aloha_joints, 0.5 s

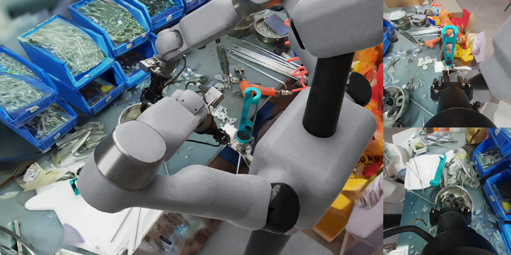R joints -119 -78 62 80 95 -12 -39, 550 31 93, 5 46 -89, 99 -11 -1, 46. L joints 99 53 -74 -131 -91 21 26, 258 -29 164, -8 -52 -85, -99 15 0, 54. Camera -71 542 1016, 39 -49 -78, -78 -62 0
[1.720, 0.927, -1.288, -2.288, -1.587, 0.367, 0.461, 0.61, -2.076, -1.361, 1.081, 1.393, 1.663, -0.216, -0.688, 0.53]

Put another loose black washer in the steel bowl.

[1.720, 0.927, -1.288, -2.288, -1.587, 0.367, 0.461, 0.62, -2.202, -1.365, 1.152, 1.328, 1.602, -0.247, -0.642, 0.34]
